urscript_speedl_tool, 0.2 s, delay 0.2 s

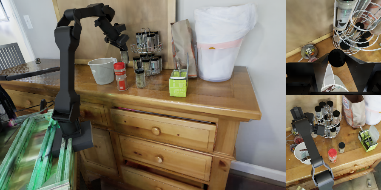R -126 187 960, 44 83 34, 60 1 -80, 40. Camera 347, -4 46 89, 100 9 0

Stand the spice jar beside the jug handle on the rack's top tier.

speedl(in_tool([0.049, 0.029, -0.162, 0.26, 0.18, -0.37]), a=5)
rq_move(153)
